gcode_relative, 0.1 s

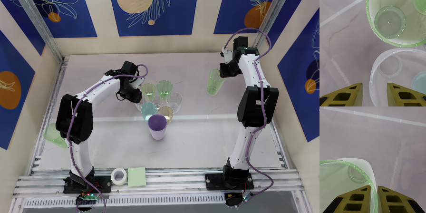R 488 -341 132, 38 8 -92, 16 -99 -2, 6. L 394 109 81, 25 -19 -95, -51 -86 4, 24. Camera -177 -15 948, 51 0 -86, -2 -100 -2

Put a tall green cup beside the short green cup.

T1 G91 G1 X-0.4 Y1.1 Z2.6 A0.0 B0.0 C0.0 S0.0
T2 G91 G1 X-6.4 Y6.4 Z5.7 A0.0 B-0.1 C0.5 S24.6
